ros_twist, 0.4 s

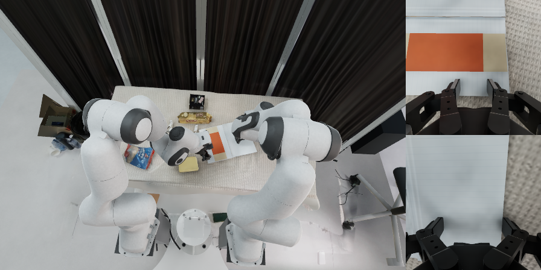R 461 -255 12, -4 11 -99, 31 -94 -12, 85. L 371 -47 22, 15 -42 -90, -95 -33 -1, 40. Camera -122 -34 1190, 45 1 -89, 7 -100 2

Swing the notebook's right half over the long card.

right_twist: {linear: {x: -0.005, y: 0.014, z: 0.099}, angular: {x: 0.32, y: 0.10, z: 0.01}}
right_gripper: {position: 0.085}
left_twist: {linear: {x: 0.000, y: 0.000, z: 0.000}, angular: {x: 0.00, y: 0.00, z: 0.00}}
left_gripper: {position: 0.040}
